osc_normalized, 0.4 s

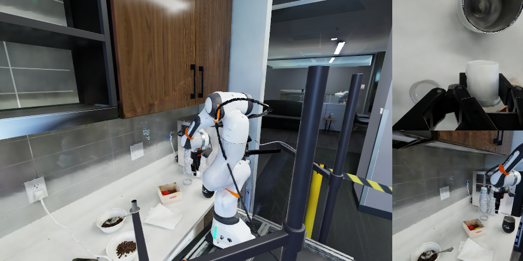R 354 -213 156, 0 1 -100, -33 94 1, 37. Camera -380 715 771, 60 -76 -25, -79 -62 0

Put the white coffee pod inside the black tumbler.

[-0.489, -0.115, 0.027, -0.014, 0.002, -0.110, 1.00]
